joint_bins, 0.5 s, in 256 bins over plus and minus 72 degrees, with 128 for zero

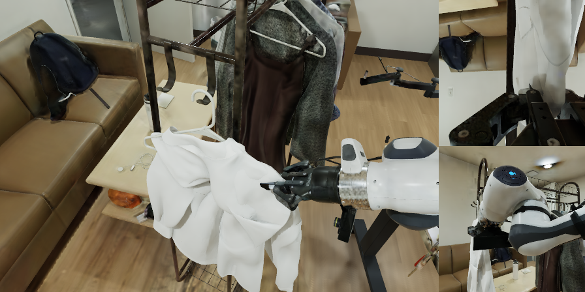R joints -101 -43 113 -90 -20 149 74, 759 293 723, 80 -36 -48, 41 91 0, 15. Camera 840 724 1256, 5 -71 -70, -100 -7 0

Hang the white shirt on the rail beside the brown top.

125 125 132 137 131 127 126 0
